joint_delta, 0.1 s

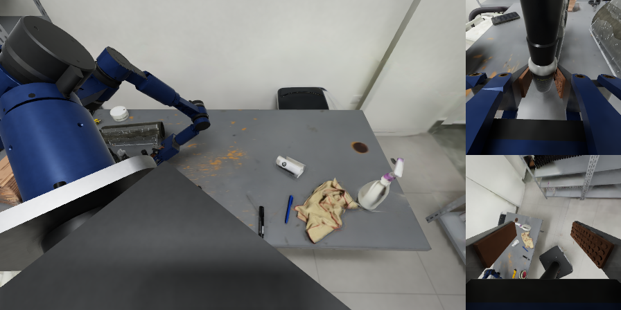R joints 98 -11 -121 -54 -139 -78, 254 -503 769, 59 2 -81, -51 -76 -39, 75. L joints 49 50 -50 102 -84 22, 206 710 84, -58 54 -61, 70 71 -4, 31. Torso joints 281. Base. Head 40 51. Camera 6 39 871, 47 41 -78, 65 -76 -1

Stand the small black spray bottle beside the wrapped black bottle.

L511467507467510490469 B500500500 E499500
